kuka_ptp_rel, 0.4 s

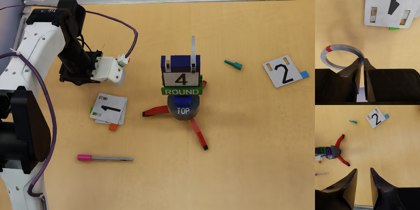R joints 0 67 85 -57 -8 24, 298 -260 312, 75 15 -64, -15 -91 -39, 24. L joints -3 130 113 -73 6 96, 449 306 56, 1 -11 -99, -99 14 -2, 7. Camera 2 -2 854, 43 12 -90, 6 -99 -10

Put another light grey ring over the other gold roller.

R: GRIP(25.2)
L: PTP_REL {A1 0.71, A2 -20.16, A3 -14.46, A4 14.69, A5 19.78, A6 -17.88}
L: GRIP(0.0)
